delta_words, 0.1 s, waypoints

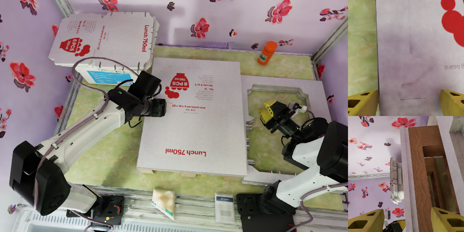R 332 682 346, -62 4 79, 0 100 -6, 43. L -89 668 344, 16 89 43, 99 -11 -13, 57. Camera 803, -1 91 41, 100 2 0

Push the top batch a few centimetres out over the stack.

R down 1 tipaway 0 close 1 L right 31 up 7 away 1 tipright 6
